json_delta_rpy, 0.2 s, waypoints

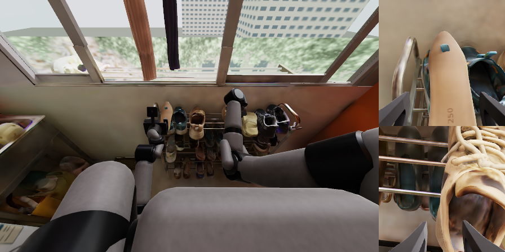R 619 -191 131, 44 5 -90, 13 -99 1, 31. L 528 213 191, 97 1 -23, 0 -100 -1, 61. Base. Camera 66 59 621, 69 0 -72, 0 -100 1

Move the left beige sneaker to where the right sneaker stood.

{"right": {"position": {"x": -10.7, "y": 7.3, "z": 17.9}, "grip": 0.36}, "left": {"position": {"x": 0.3, "y": 0.1, "z": 0.2}, "rotation": {"roll": 0.4, "pitch": 0.1, "yaw": -0.2}}}
